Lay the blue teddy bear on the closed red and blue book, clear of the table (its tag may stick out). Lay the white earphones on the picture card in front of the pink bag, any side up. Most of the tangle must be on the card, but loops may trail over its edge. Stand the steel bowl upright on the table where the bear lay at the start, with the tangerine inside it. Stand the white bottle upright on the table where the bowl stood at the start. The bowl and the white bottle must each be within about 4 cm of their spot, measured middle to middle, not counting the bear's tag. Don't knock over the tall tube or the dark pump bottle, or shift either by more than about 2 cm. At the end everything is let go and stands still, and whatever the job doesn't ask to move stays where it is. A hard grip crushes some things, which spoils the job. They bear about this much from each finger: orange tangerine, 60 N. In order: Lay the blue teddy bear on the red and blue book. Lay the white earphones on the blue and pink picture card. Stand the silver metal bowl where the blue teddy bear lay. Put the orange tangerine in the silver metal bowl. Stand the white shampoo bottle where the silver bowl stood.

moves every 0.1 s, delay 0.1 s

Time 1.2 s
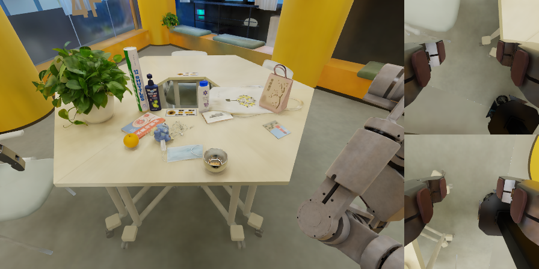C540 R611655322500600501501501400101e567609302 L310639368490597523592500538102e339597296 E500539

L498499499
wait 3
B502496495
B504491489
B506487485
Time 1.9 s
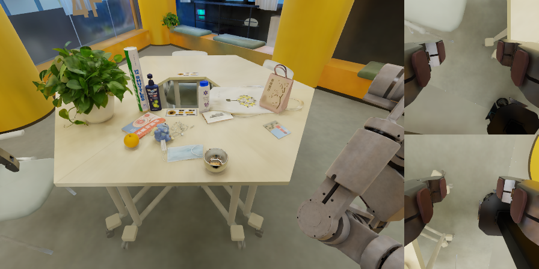C540 R611655322500600501500501400101e568609302 L308639367489597523591501540102e339597295 E500539

B508483481
B509482479
B509482478
B509482478
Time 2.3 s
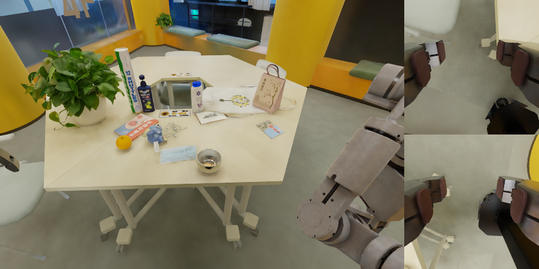C539 R611654326500600501501501400101e567608305 L308638369489597523591501541102e339596297 E500539

B509483478
B509483478
B509483478
B509483478
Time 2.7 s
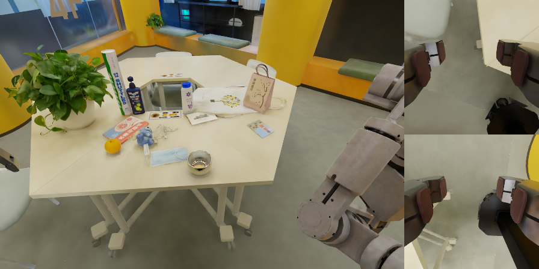C539 R612652327500600501501501400101e569607307 L309637372489597523591501541102e340594299 E500539

B508482478
B508482478
B508482478
B509483478
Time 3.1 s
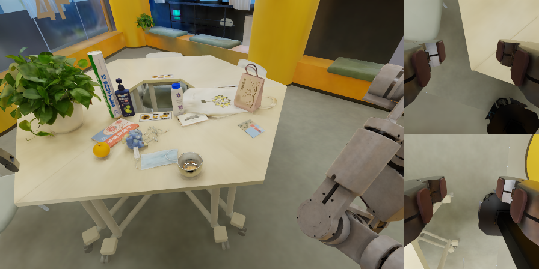C539 R608651321500600501500501400101e565606301 L306636368489597523592501540102e336594295 E500539

B509483478
B509483478
B509483478
B509482478
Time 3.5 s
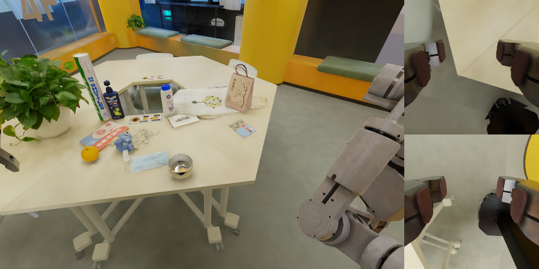C539 R612656326500600501501501400101e568610305 L308640367489597523591501542102e340598295 E500539

B509482478
B509482478
B509483478
B509483478
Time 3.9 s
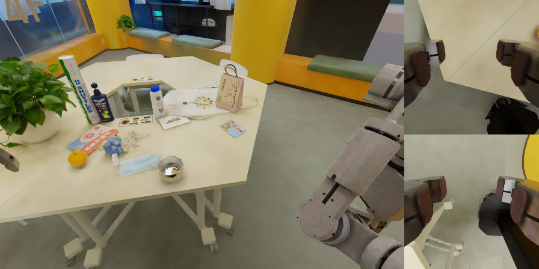C540 R610654324500600501502501400101e567608303 L307638366489597523591501542102e339596294 E500539

B509483478
B509483478
B509483478
B508483478
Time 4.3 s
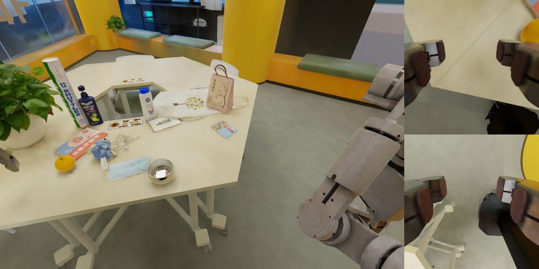C539 R616653323500600501501501400101e572607302 L313637367489597523591501541102e344595294 E500539

B508483478
B508483478
B509482477
B509482477
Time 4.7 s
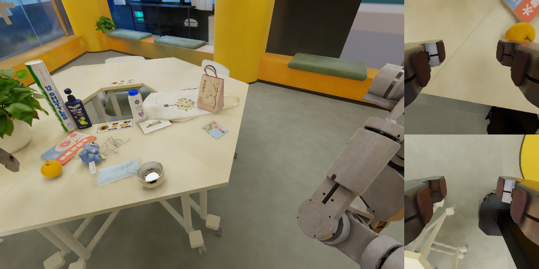C540 R612654324500600501501501400101e569609303 L309639366489597523591501542102e341596294 E500539

B509482478
B509483478
B509483478
B509483478
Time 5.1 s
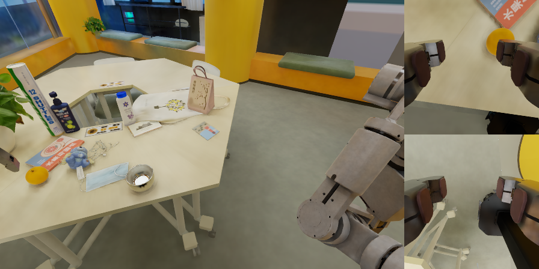C539 R611655323500600501500501400101e568609303 L309639369489597523592501540102e339597296 E500539

B509483478
B509483478
B509483478
B509483478
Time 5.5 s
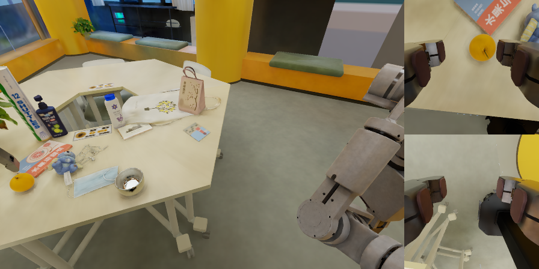C540 R610655328500600501503501400101e567610306 L306640365488597523590501543102e339598294 E500539

B509483478
B509483478
B509483477
B509483477
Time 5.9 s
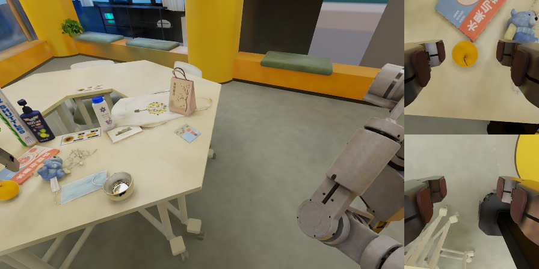C539 R611653326500600501501501400101e567608305 L307638369489597523591501541102e339596297 E500539

B509483478
B509483478
B509483478
B509483478
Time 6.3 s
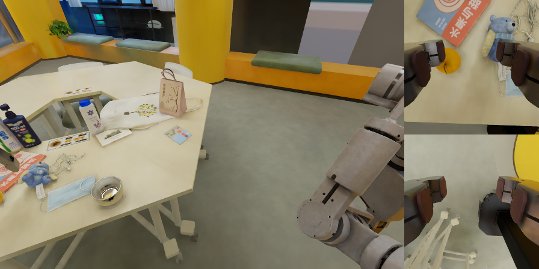C540 R611657326500600501502501400101e568612305 L307642366489597523591501542102e339600294 E500539

B509482478
B509482478
B507487483
B505492488
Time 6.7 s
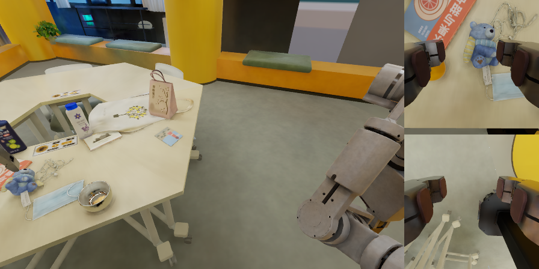C539 R611654326500600501501501400101e567609305 L307639368489597523591501541102e338597296 E500539

B503496493
hold
hold
hold
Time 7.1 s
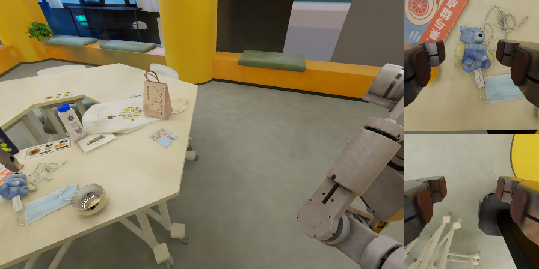C538 R610653329500600501502501400101e567607308 L306637370489597523591501542102e338595298 E500539

hold
L499506503500498500500
L499511506500497500500
L500513506500497500500
L500513506500496500500
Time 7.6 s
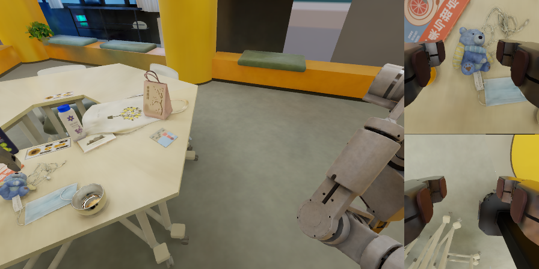C538 R610653329500600501502501400101e567607308 L306639372488596524590500544102e339596298 E500539

L500513506500496500500
L501512506500497500500
L501513503
L500515500
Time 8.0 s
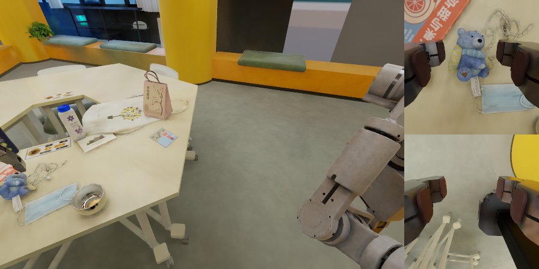C538 R610653329500600501502501400101e567607308 L306644374487596523587500549102e341599298 E500539

L500516499
L500515499
L500510500
L500510500
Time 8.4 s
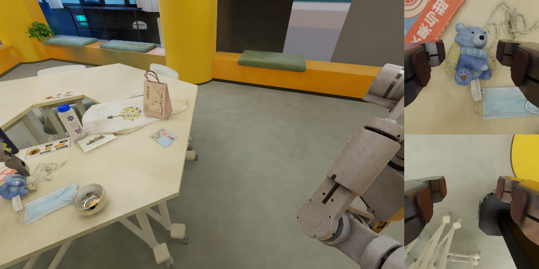C538 R610653329500600501502501400101e567607308 L306651374487597522587500549102e341603296 E500539

L500512500
L501513499
L501512499
L500511499
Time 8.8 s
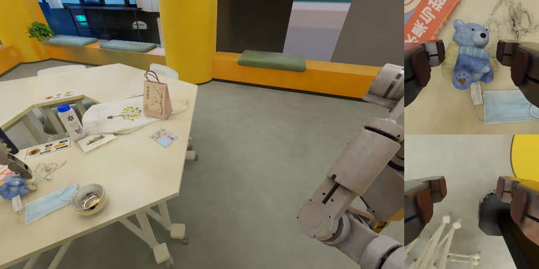C538 R610653329500600501502501400101e567607308 L306655374487597522587500549102e342605294 E500539

L500507500
L500507500
L500507500
L500505499
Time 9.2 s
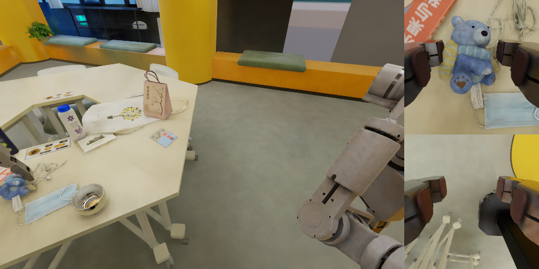C538 R610653329500600501502501400101e567607308 L306659374487597522587500549102e342607293 E500539

L500502500500500500460
L500501500500500500460
L500501500500500500460
L500500500500500500460
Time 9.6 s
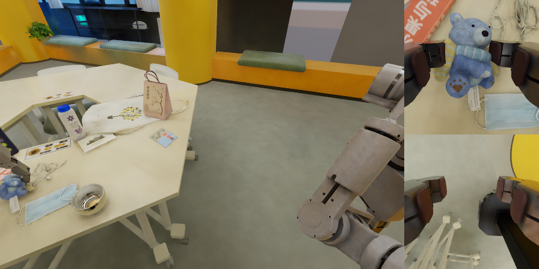C538 R610653329500600501502501400101e567607308 L306659374487597522587500549056e343608293 E500539

L500500500500500500460
L500500500500500500471
L500500500500500500476
L500500500500500500476
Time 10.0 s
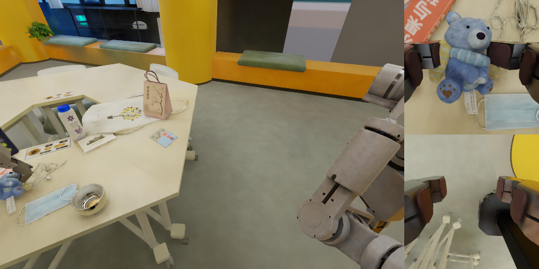C538 R610653329500600501502501400101e567607308 L306659374487597522587500549032e343608293 E500539

L500500500500500500476
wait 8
L500497500
L500495500
L500490500
L500487500
L500485501
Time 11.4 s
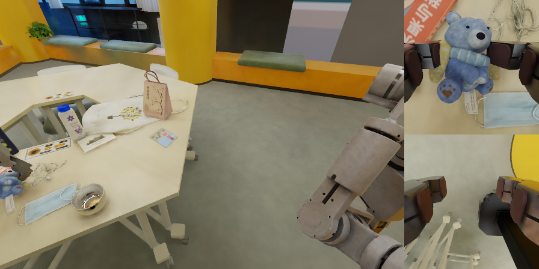C538 R610653329500600501502501400101e567607308 L306657374487597523587500549032e342607294 E500539

L500489501
L500495501
hold
hold
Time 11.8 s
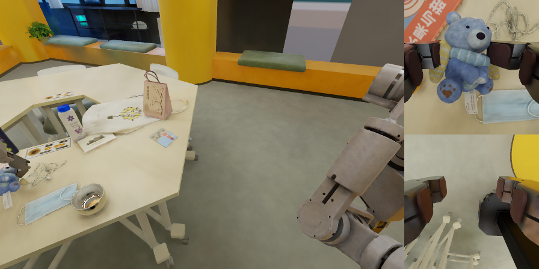C538 R610653329500600501502501400101e567607308 L306653375487596523587500549032e342604295 E500539

hold
L495500504500498500490e499497501
L481499514501492501490e495489504
L464498525502485503490e491481506
L448496529503480504490e488473507
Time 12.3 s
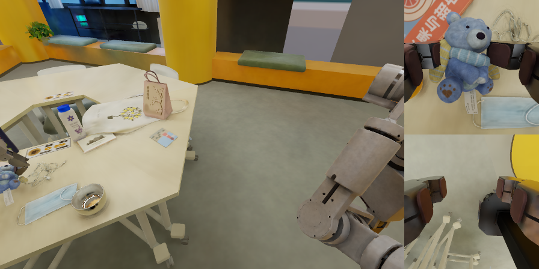C538 R610653329500600501502501400101e567607308 L301653379484596523583500556032e340601296 E500539

L435494526504477505490e486469506
L427493519505476506490e486469504
L428492510505478506490e488472502
L440492502504483505490e491478501
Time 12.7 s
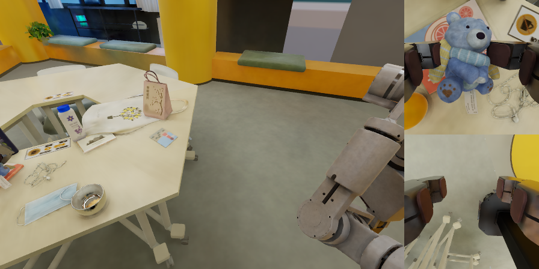C538 R610653329500600501502501400101e567607308 L273651389469593521559501581032e335589299 E500539

L462495499503490504490e494487500
L485498499501496502490e497496499
L497500499
hold
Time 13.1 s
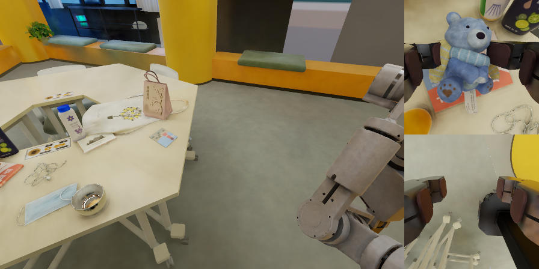C538 R610653329500600501502501400101e567607308 L260649389462590520548501588031e333584299 E500539

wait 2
L500506501
L500512501
L500512500
L500510500
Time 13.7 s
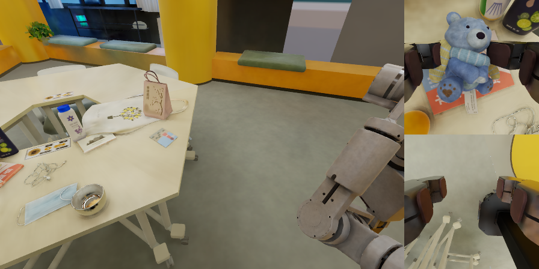C538 R610653329500600501502501400101e567607308 L260651389462590520548501588031e333585298 E500539

L500508500
L501505500500499499540
L501502500500499499540
L500500500500500500540
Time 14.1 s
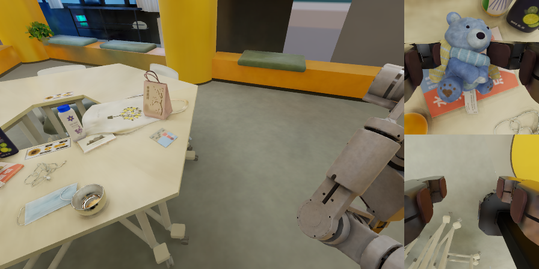C538 R610653329500600501502501400101e567607308 L259654389463591519547501588048e333586298 E500539

L500500500500500500537
L500500500500500500536
L500500500500500500513
hold
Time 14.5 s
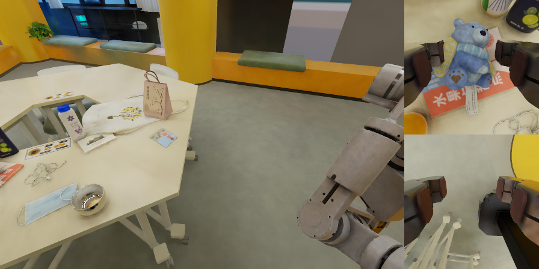C538 R610653329500600501502501400101e567607308 L259654389463591519547501588101e333586298 E500539

hold
L500494500
L500488500
L500485501
L500485500
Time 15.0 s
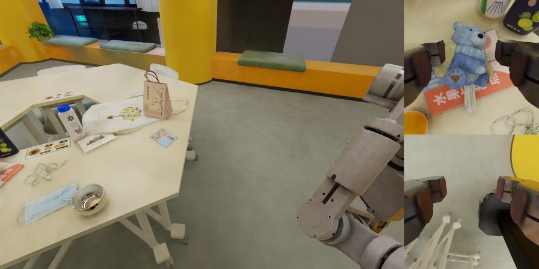C538 R610653329500600501502501400101e567607308 L260651389463591520547500588101e333584299 E500539

L500485500
L500487501
L500487501
L499486500
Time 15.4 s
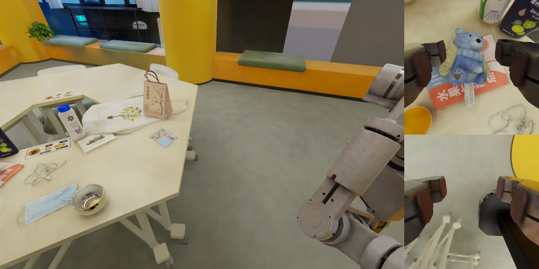C538 R610653329500600501502501400101e567607308 L260645390462590520547500588101e333581300 E500539

L499485500
L500485500
L500485501
L500487501
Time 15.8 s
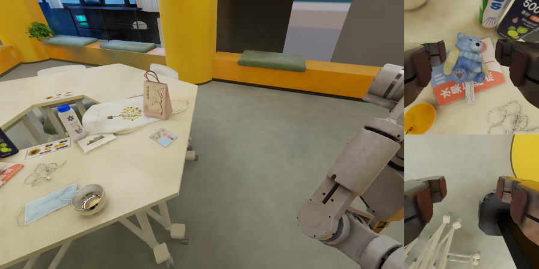C538 R610653329500600501502501400101e567607308 L260639389462590520547500588101e333577301 E500539

L500487500
L500486500
L500485501
L500485500
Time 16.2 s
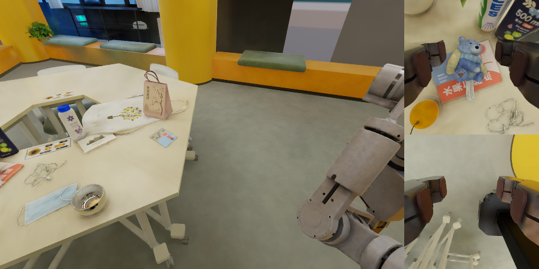C538 R610653329500600501502501400101e567607308 L260634389462590520547500588101e333573302 E500539

L500486500
L500487501
L500492501
L500498500e497499497
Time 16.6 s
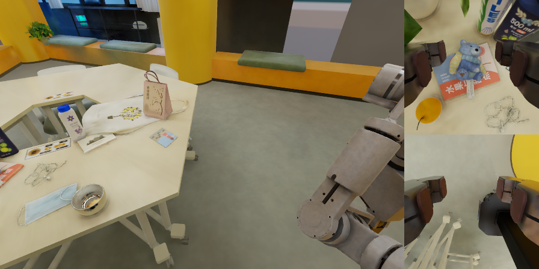C538 R610653329500600501502501400101e567607308 L259628389462590520547500588101e333569303 E500539

Le496501496
hold
hold
hold
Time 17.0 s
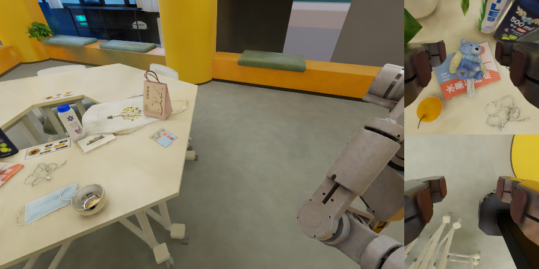C538 R610653329500600501502501400101e567607308 L260628389463591520547500588101e334569304 E500539

hold
L535513514497508497500e508505507
L611537538491526490500e529512525
L668549546487540486500e547517536
L607528526493525491500e531511522
L564514511496514495500e519506512
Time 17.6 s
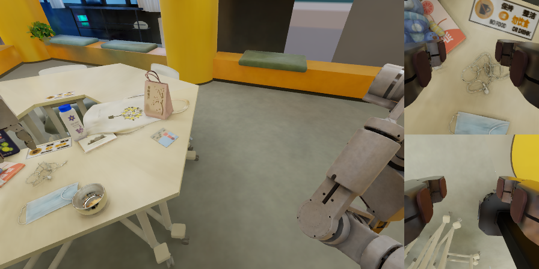C538 R610653329500600501502501400101e567607308 L304642403483597518576501565101e344572312 E500539

L536508505498508497500e510503507
L514503503499503499500
hold
hold
